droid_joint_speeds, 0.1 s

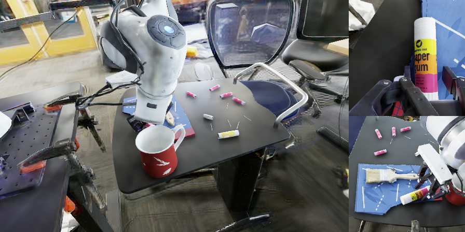R joints -7 38 5 -136 53 153 11, 379 35 24, -17 42 -89, 92 38 0, 47. Camera 355 -441 414, 18 77 -61, 95 -30 -9

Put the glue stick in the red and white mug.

[-0.01, -0.01, 0.01, -0.01, 0.01, 0.00, -0.02, 0.50]
